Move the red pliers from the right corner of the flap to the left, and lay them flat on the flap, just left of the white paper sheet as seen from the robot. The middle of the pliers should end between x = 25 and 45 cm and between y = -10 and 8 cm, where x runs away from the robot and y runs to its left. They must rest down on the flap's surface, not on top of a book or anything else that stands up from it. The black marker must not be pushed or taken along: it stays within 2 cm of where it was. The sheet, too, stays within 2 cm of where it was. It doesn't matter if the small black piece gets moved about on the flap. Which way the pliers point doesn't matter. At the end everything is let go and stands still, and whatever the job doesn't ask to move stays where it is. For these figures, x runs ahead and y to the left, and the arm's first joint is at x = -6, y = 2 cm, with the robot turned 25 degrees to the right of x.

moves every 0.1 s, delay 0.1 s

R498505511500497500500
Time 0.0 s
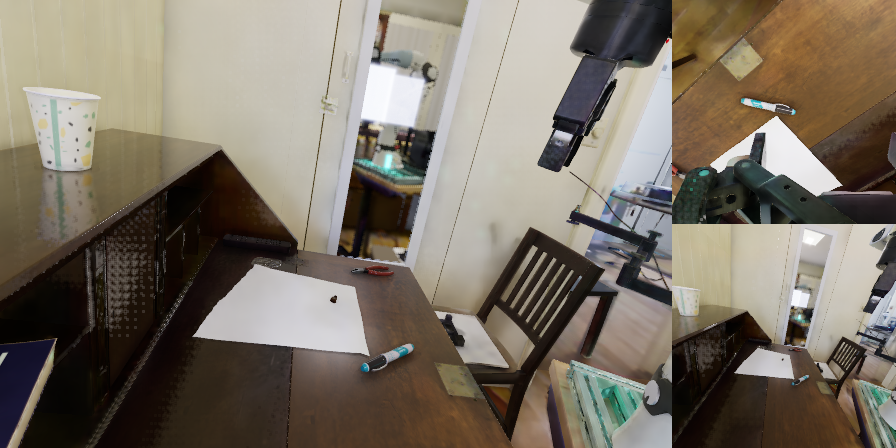C518 R564512352491599508441501419084e688460327

R497509523500495500500
R494517543500490499500
R491524559500487499500
R489530570500485498500
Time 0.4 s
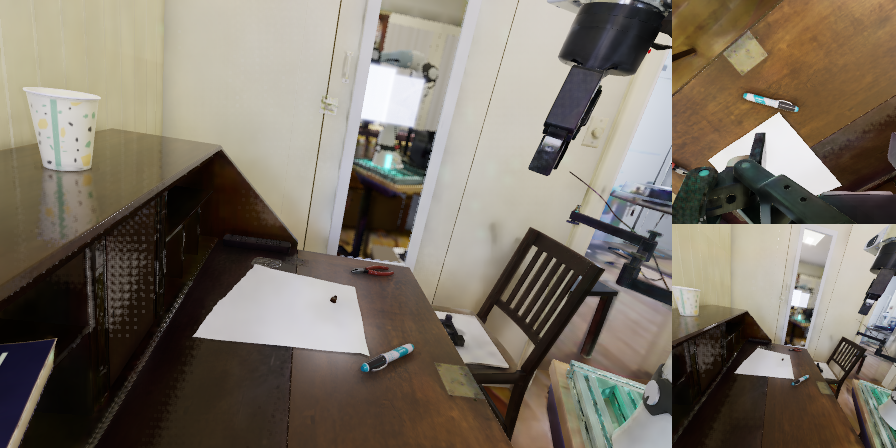C518 R563515358490599508446501416084e687459328

R488534576500483498500
R487536577500482497500
R487537578500481497500
R487538577500481497500
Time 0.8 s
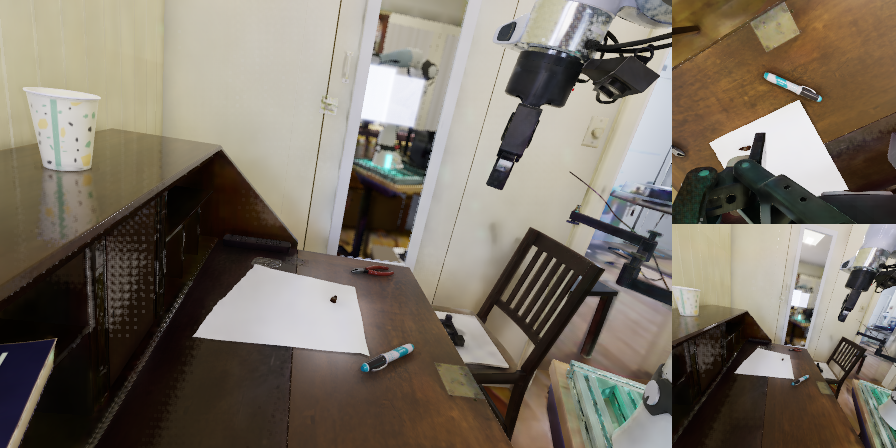C518 R561524380490599506460502408084e680454333

R486539577500481497500
R486540577500481497500
R485539578500481497500
R485539579501481497500
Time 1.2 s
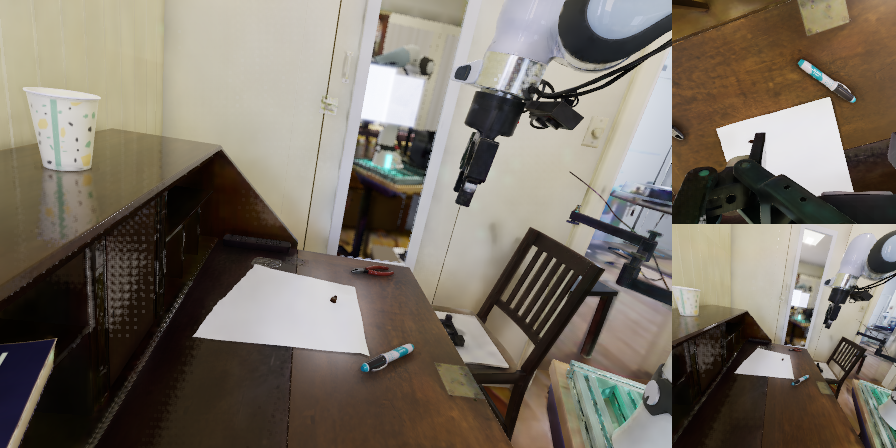C518 R558537401490599504478501403084e668447342

R484540580501481497500
R484542580501481497500
R484543580501481497500
R482545578501481497500
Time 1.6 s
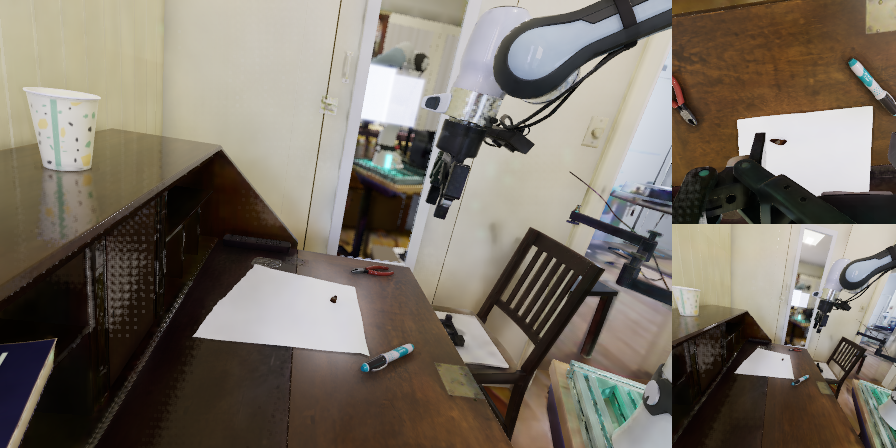C518 R556549422491600502496502400084e651444352

R480547576500482497500
R479549575500482497500
R479551575500481497500
R480553576501481498500
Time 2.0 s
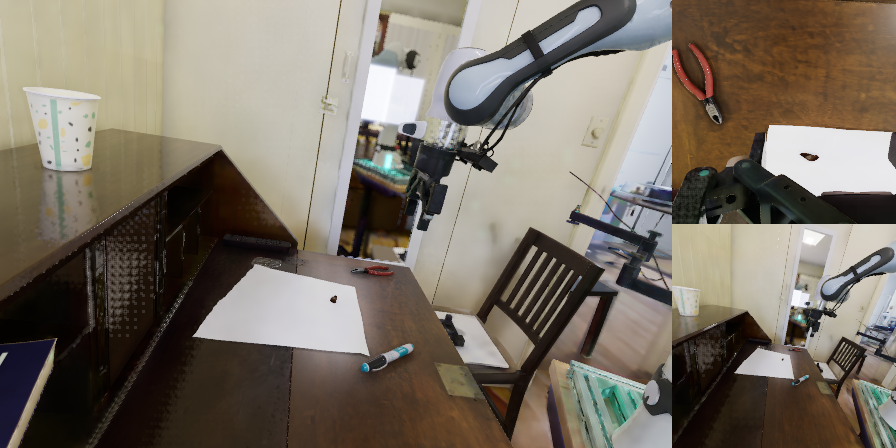C518 R554563442493600501514502401084e631445363

R481555577501481498500
R483553573501482498500
R484551568501483498500
R484542556501486499500
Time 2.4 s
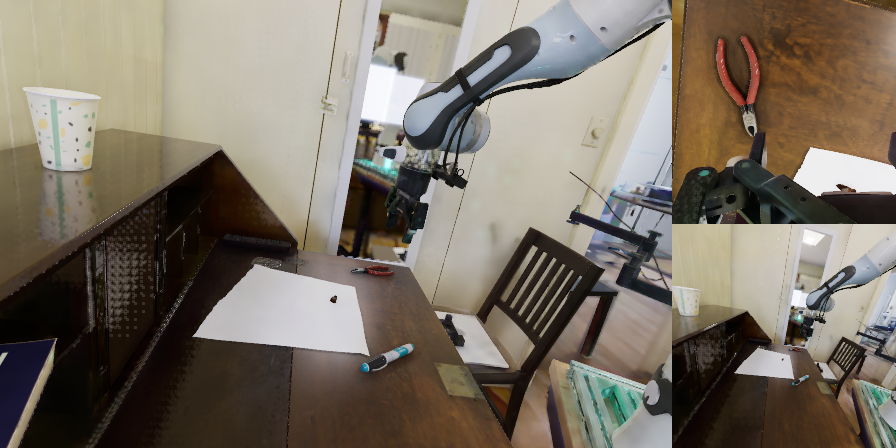C518 R551578461495600500532501405084e612453375

R484534545500489500500
R486520530500493501500
R488508519500496502500
R490500511
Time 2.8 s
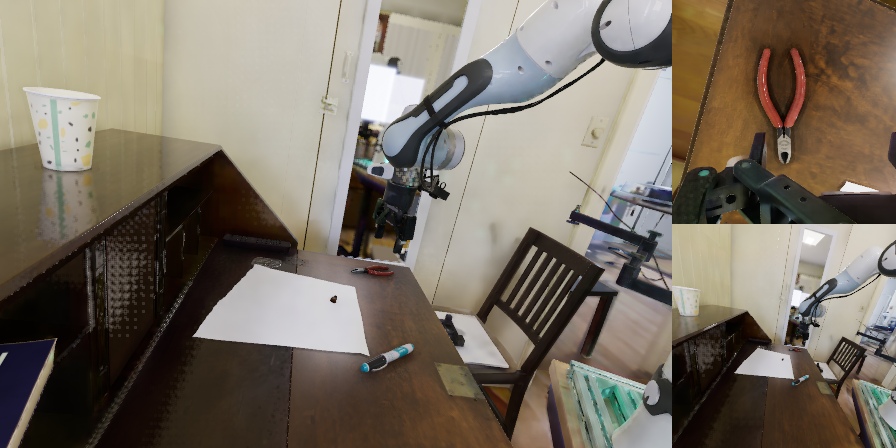C518 R549589472498600500542501409084e602462384

R491496507
R493496505
R494497505
R497498504
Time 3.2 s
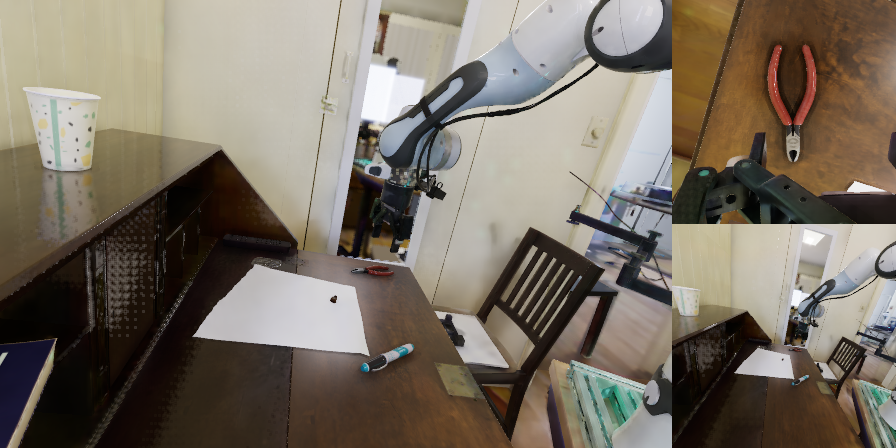C518 R547589474497600500543502410084e601463385

R498500502
R499501501
hold
hold
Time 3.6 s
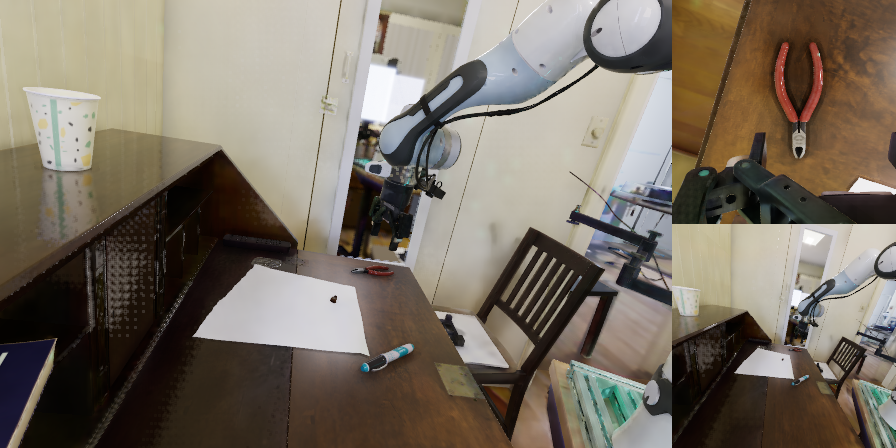C518 R547588475495600500543502410084e601464385

hold
hold
hold
hold
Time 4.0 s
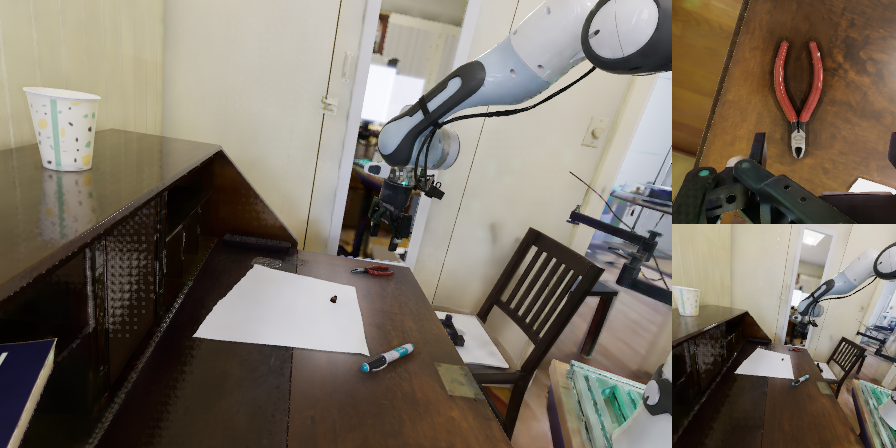C518 R546589475495600500543502410084e601464386

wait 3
R505505507
R508510514
R510522518
R509533520500499500500
R504542516
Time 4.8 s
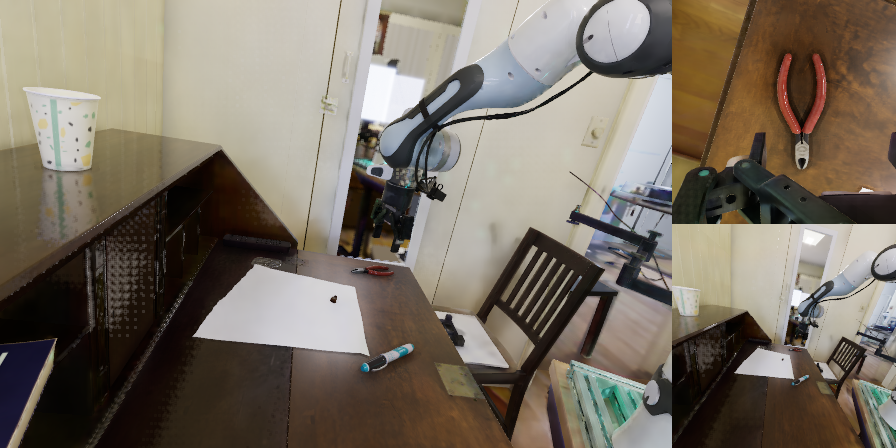C518 R549591477495600499543501410084e600466388

R500548513
R496543510503499500500
R495536508503499500500
R494524507503499501500
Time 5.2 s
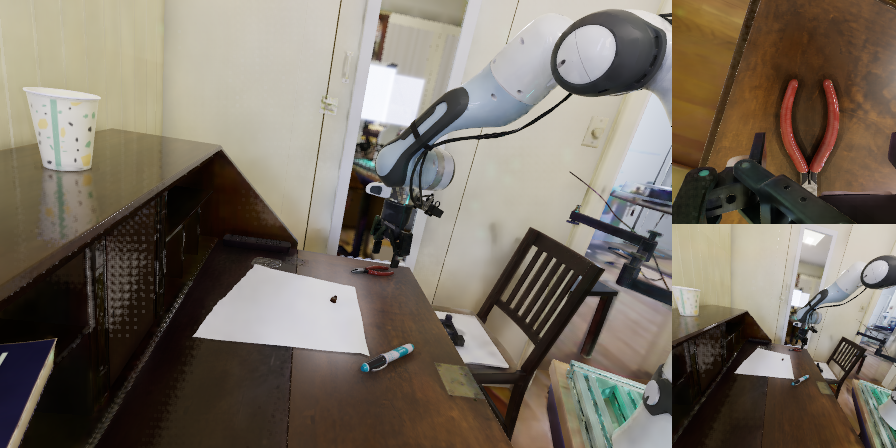C518 R551604479497600497543499410084e597472393

R495515508503499501500
R496507508503499502500
R496502507503499502500
R497501507503500502500
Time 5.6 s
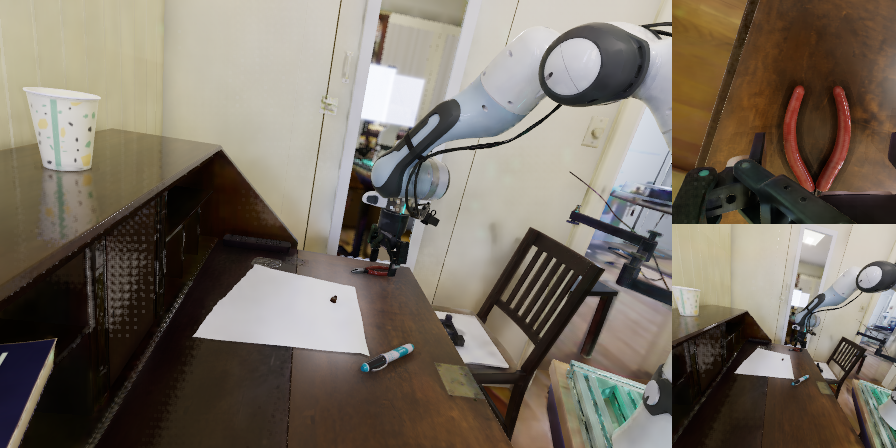C518 R551609480497600497544498410084e596475395

R497501506503500501500
R497501505503500501500
R497502504503500501500
R498502504
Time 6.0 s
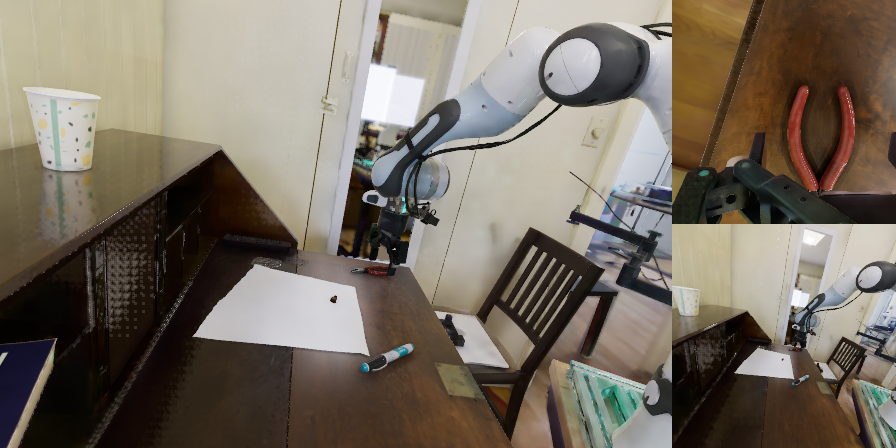C518 R550608480496600498544499410084e596475395

R499502502
hold
hold
hold
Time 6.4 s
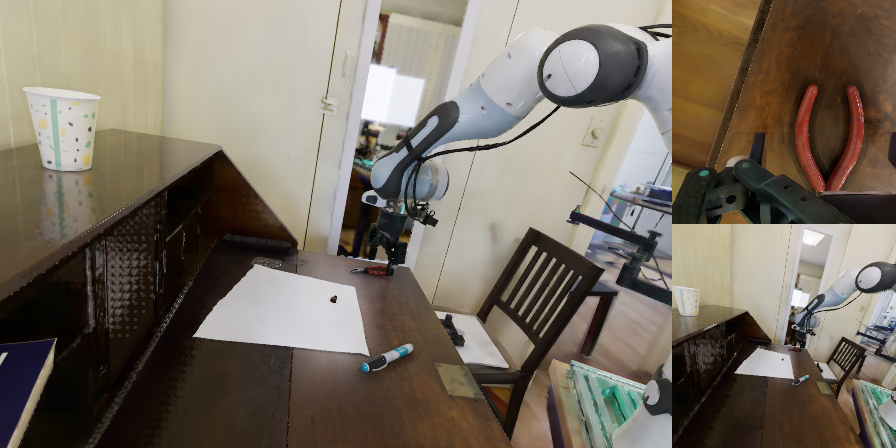C518 R549609481496600499544501410084e595476395

hold
R501499498
R501499498
R501499498
R501499498
hold
R501499499500500500460
R501499499500500500460
R500499499500500500460
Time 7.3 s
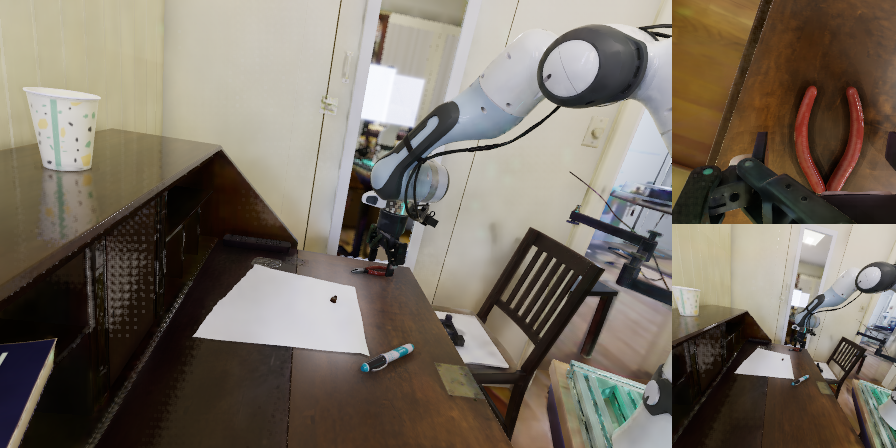C518 R550609481496600499544501410081e595476395

R500499499500500500460
R500498499500500500460
R500498499500500500460
R500490499500500500460
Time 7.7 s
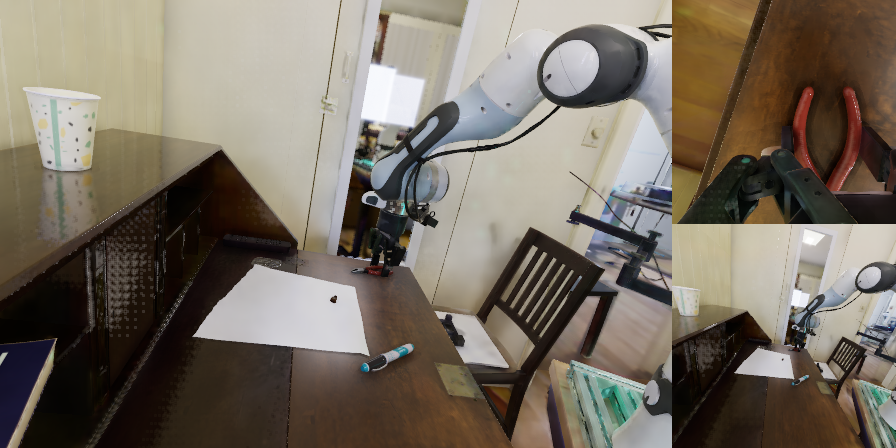C518 R550609481496600499544501410049e595475395

R500482499500500500460
R501465493500500500460
R502451486
R503448473
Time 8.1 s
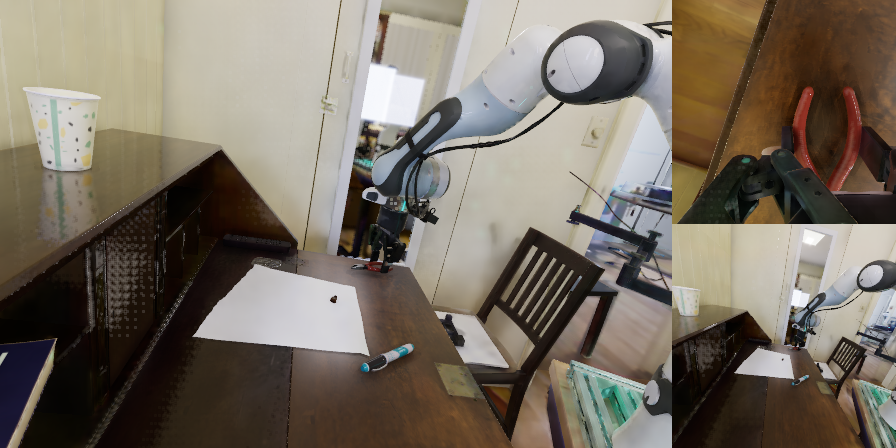C518 R549605482494600501544503410049e597473394

R505450463
R506465467498500498490
R508479475498500497490
R510491486498500497490
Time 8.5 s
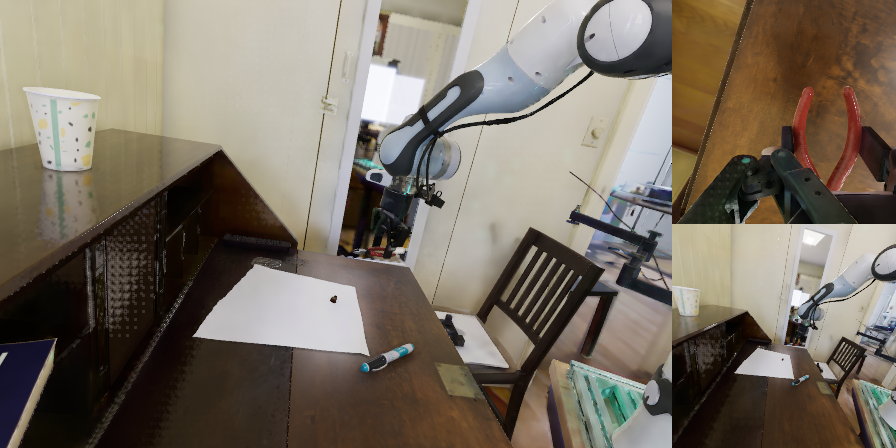C518 R547593475493600501544504410049e601465388

R510497493498501496490
R509498497499501497490
R507498498499500497490
R504497498
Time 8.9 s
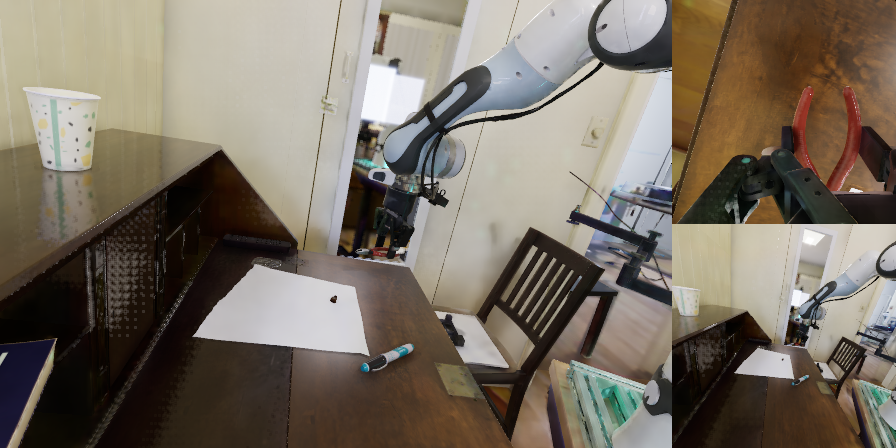C518 R549592473494600500544503410049e603463386

R502497498
R500497499
R499497500
R499498501
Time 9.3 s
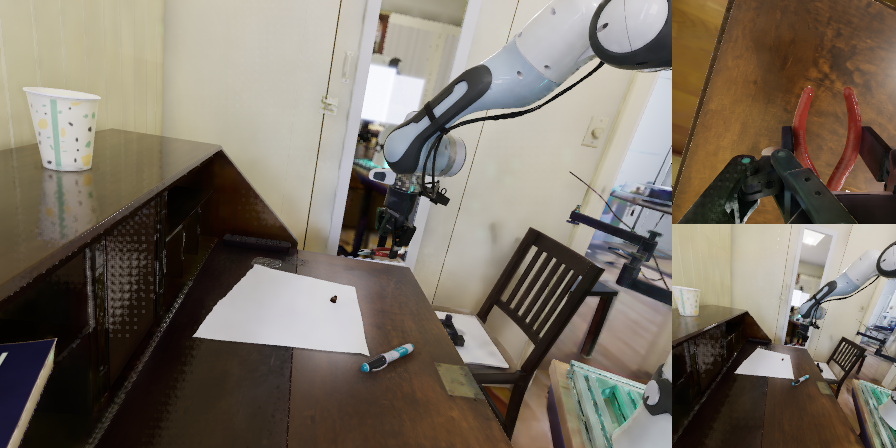C518 R550592472496600500544502410049e603463385

hold
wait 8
R499501489
R498500476
R497500453
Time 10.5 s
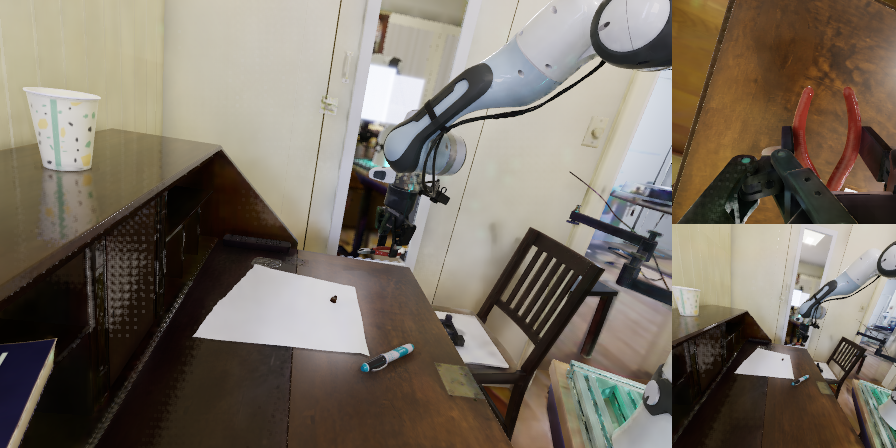C518 R550591472496600500544502410049e603462384

R496499433
R496496418
R497495411
R499493408502501503490
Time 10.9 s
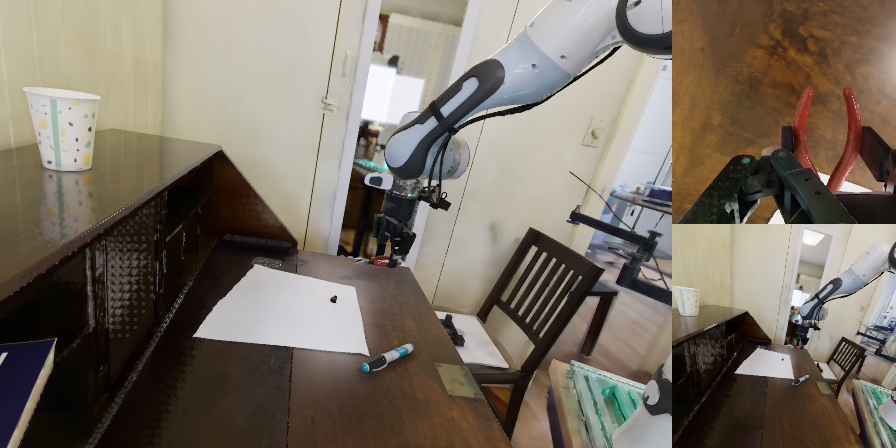C518 R547592455498600498545499410049e605458378

R501493408502501503490
R503493409502501503490
R503493410502500503490
R502493411502500504490
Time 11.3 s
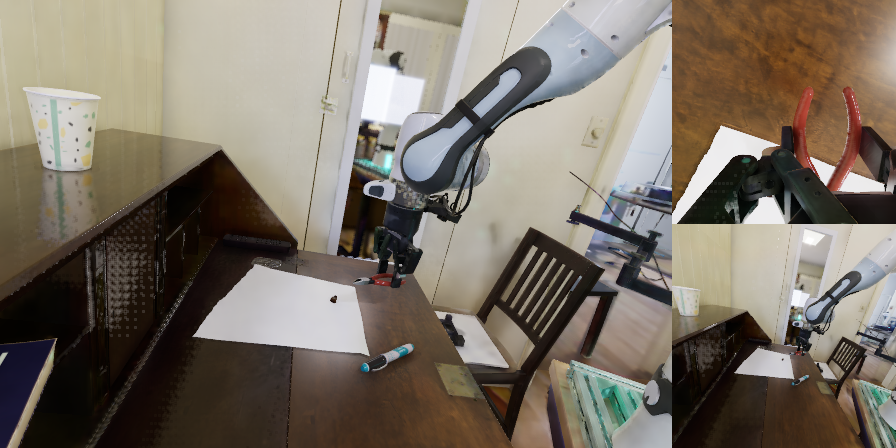C518 R546591429499600498544498410049e612451368

R501493412502500504490
R501494413502501504490
R500494413502501504490
R500494414502501504490
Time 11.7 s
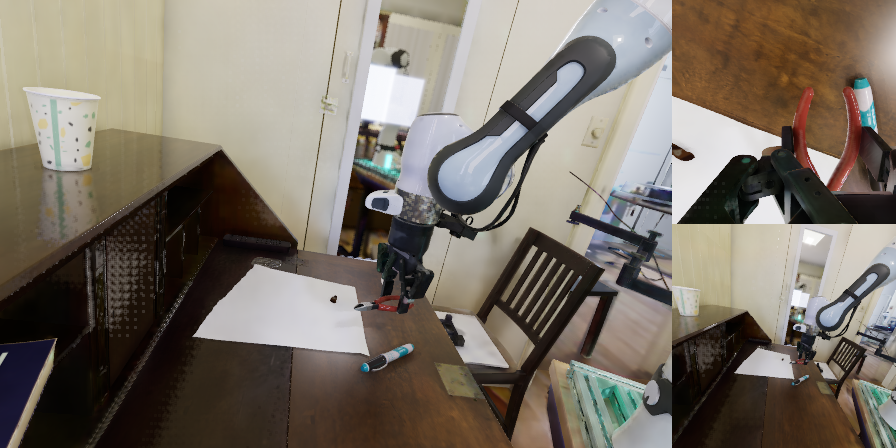C518 R544591403500600498544499410049e620447361

R500494415501500504490
R500498416501500504490
R499502417501500505490
R499514426501501504490
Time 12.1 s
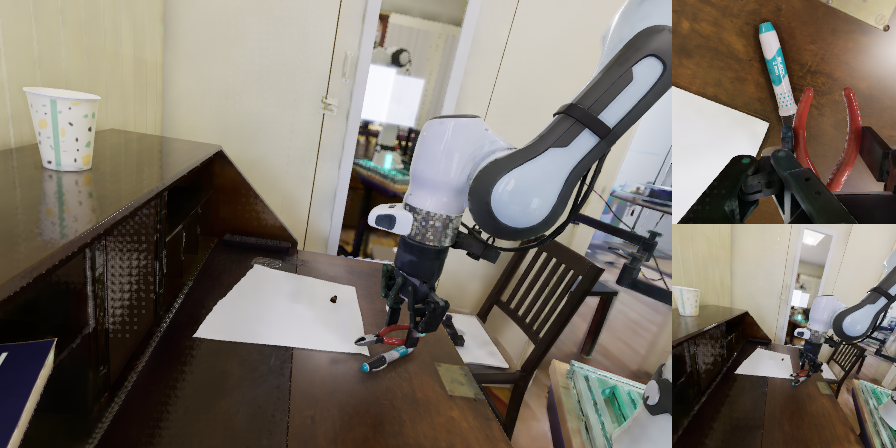C518 R543590377499600499544499410049e625445355

R500524434501501504490
R500534453501501503490
R499542468501500503490
R498542483
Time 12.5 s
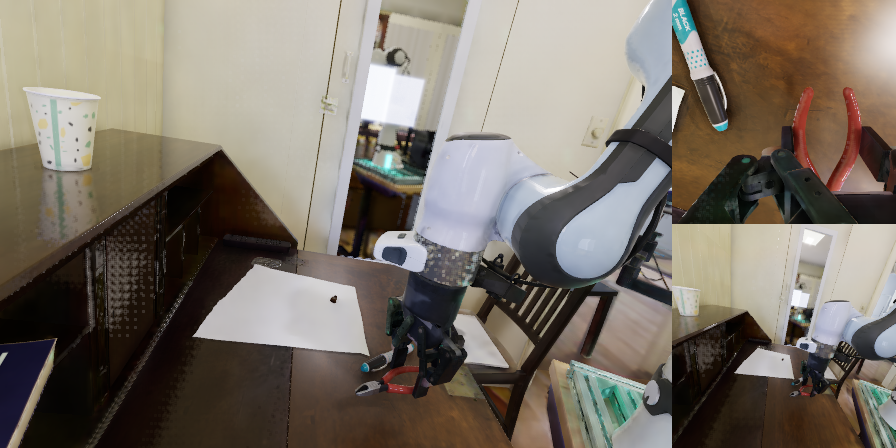C518 R543595357498600500544501410048e623445352

R498539491
R497530495
R496521496
R494512497
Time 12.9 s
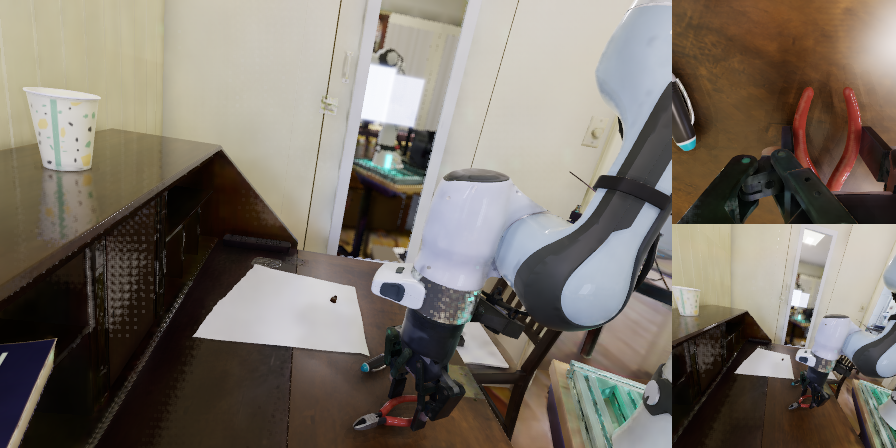C518 R544605354498600500544501410048e614448352

R493507497
R494504498
R494503498
R495503498
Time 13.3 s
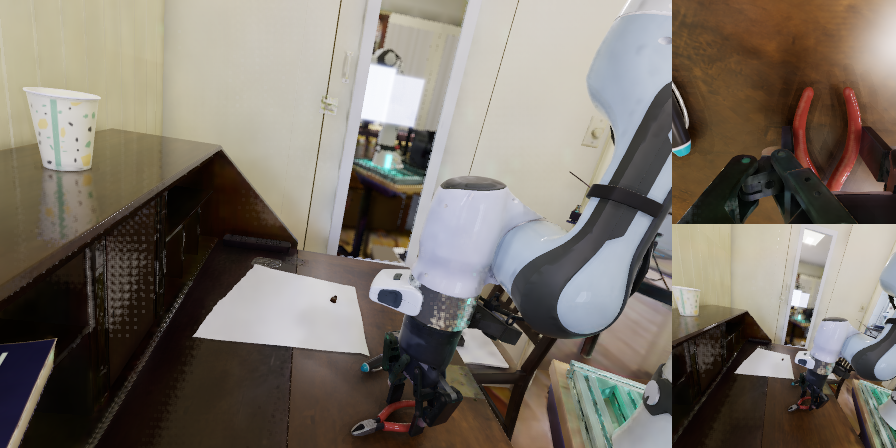C518 R544607354498600500544501410048e611449352

R495503498
R497503498
R499503498
R500502498
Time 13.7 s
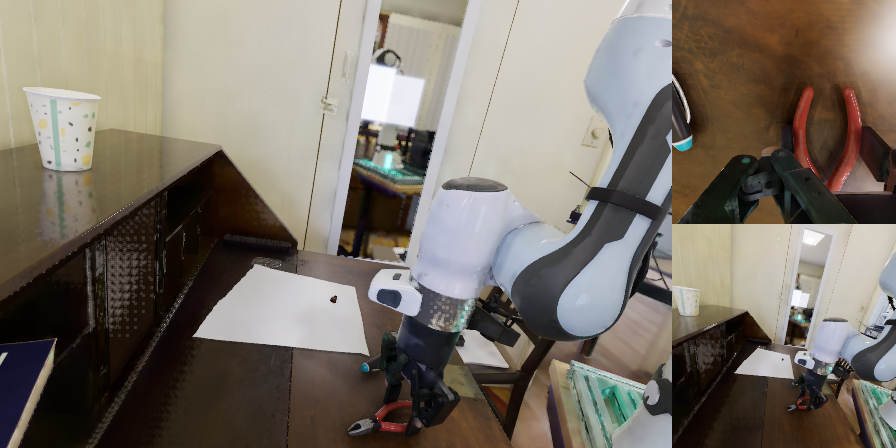C518 R543607354496600500544502410048e611449352

hold
hold
hold
hold
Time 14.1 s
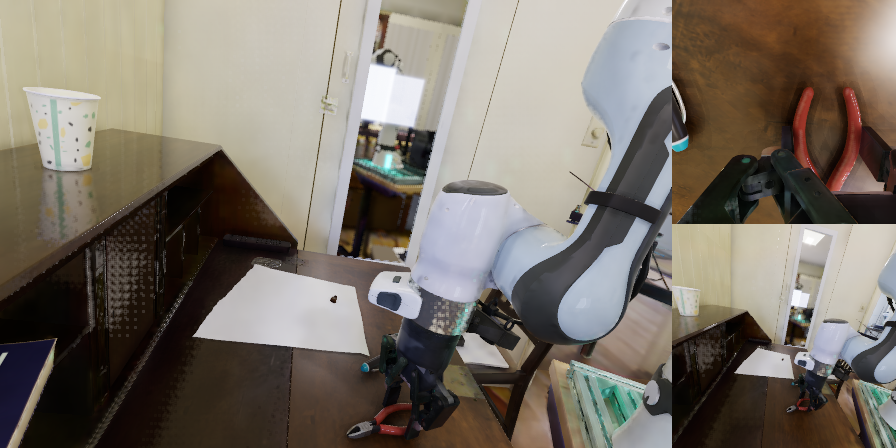C518 R543608354496600500544502410048e610449352

hold
R501499500500500500536
R501499500500500500536
R501498500500500500536
R501497500500500500528
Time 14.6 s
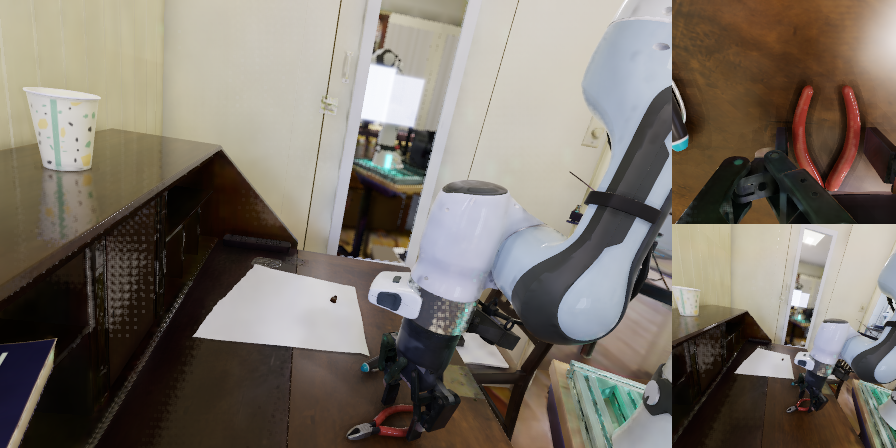C518 R543608354496600500544502410056e610449352

R501486500500500500520
R501475500500501500512
R502453500
R505434501
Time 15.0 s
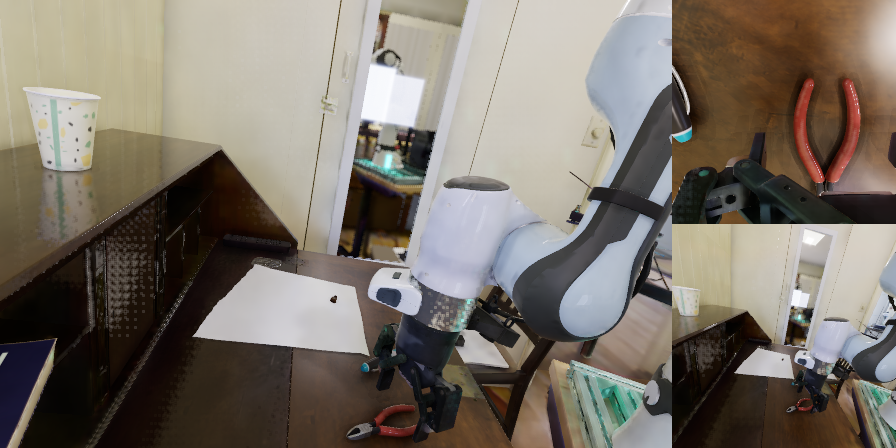C518 R542605354495600500544503410084e613448352

R506428501
R507429500
R509450500
R509471499
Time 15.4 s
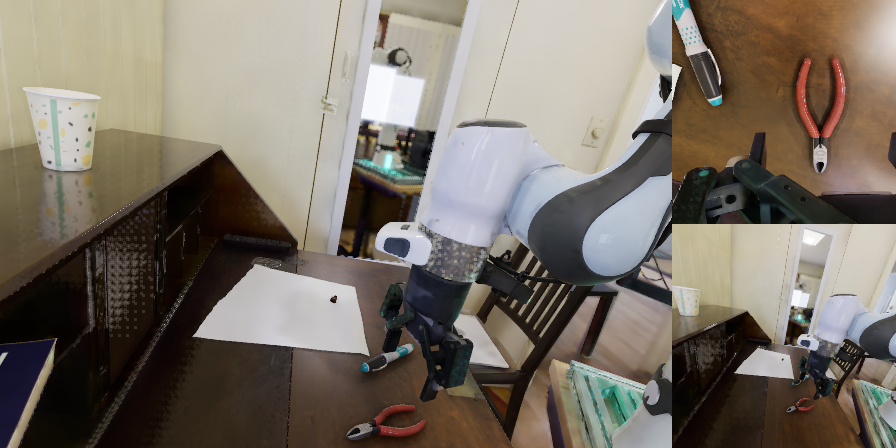C518 R540587354494600501543504410084e629444350

R510488498498499498500
R510499498498499497500
R510501497498499497500
R508501497498499497500
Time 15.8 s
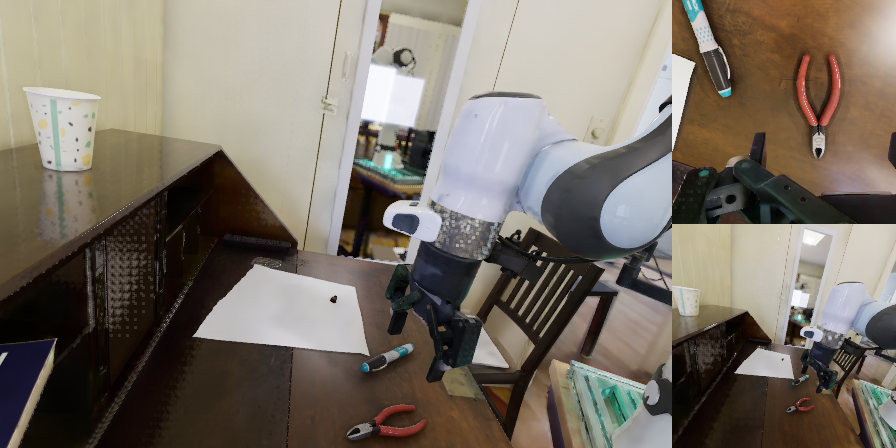C518 R541582354493600502543504410084e636443349

R506500498498499498500
R503499500
R502498501
R501498501
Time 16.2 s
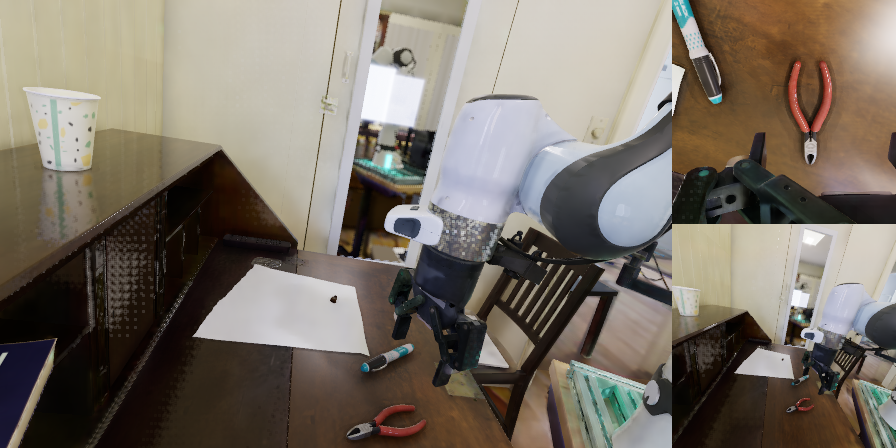C518 R543583353496600500544502410084e636443349

R500498502
R500498501
hold
hold
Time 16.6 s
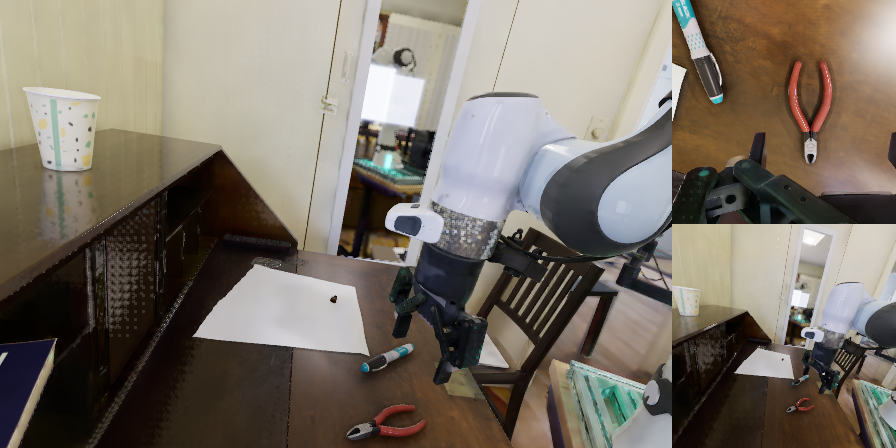C518 R543582354495600500544502410084e637443349

hold
hold
hold
hold
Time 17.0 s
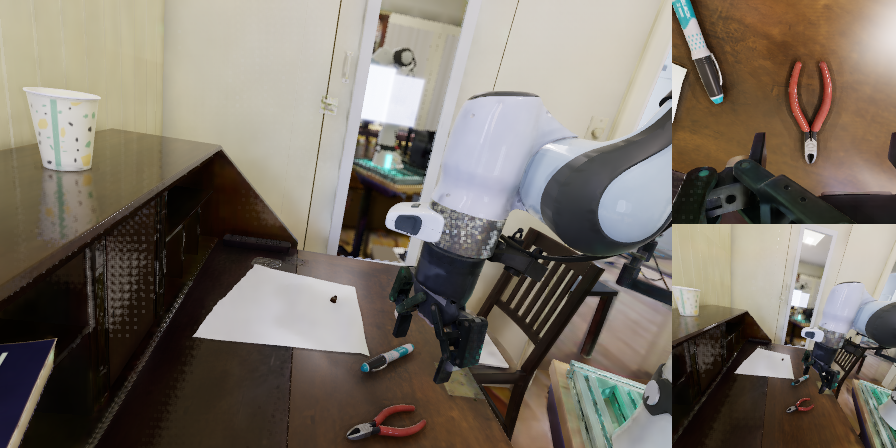C518 R543582354495600500544502410084e637443349

hold
hold
hold
hold
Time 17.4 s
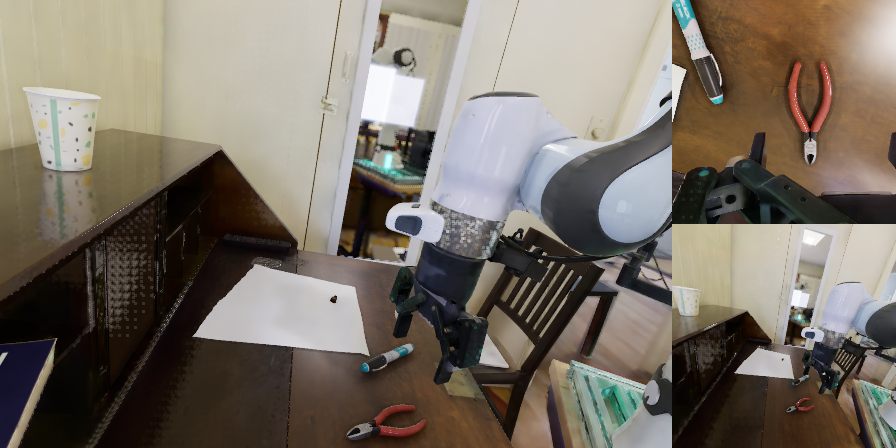C518 R543582354496600500544502410084e637443349

hold
hold
hold
hold
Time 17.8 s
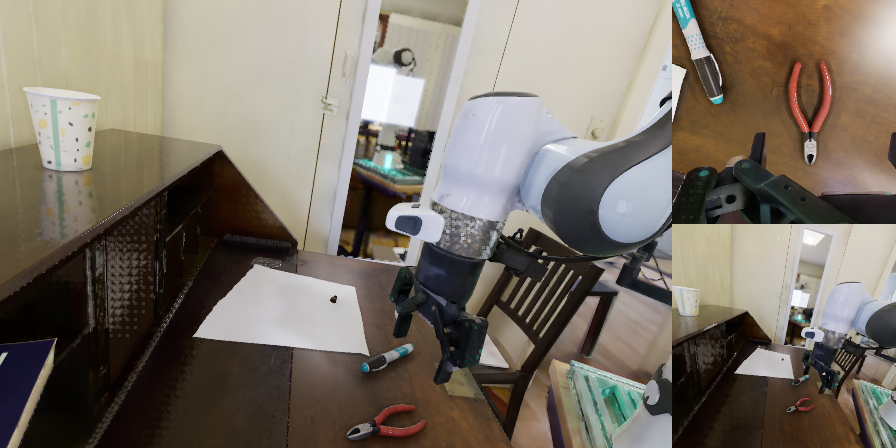C518 R543582354496600500544502410084e637443349

done
